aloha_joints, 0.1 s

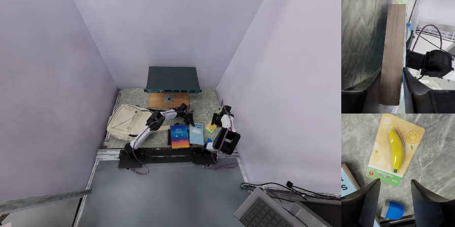R joints -27 77 50 -43 -2 -6, 231 -419 86, 33 -11 -94, -35 -94 -1, 44. L joints -49 154 117 -8 62 -52, 249 -230 42, -45 -83 -33, -11 -31 94, 25. Camera -180 12 975, 51 -3 -86, -2 -100 3
[-0.859, 2.681, 2.047, -0.142, 1.079, -0.911, 0.28, -0.478, 1.348, 0.869, -0.745, -0.044, -0.111, 0.51]

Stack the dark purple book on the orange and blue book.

[-0.846, 2.645, 2.015, -0.135, 1.089, -0.894, 0.00, -0.478, 1.348, 0.869, -0.745, -0.044, -0.111, 0.52]
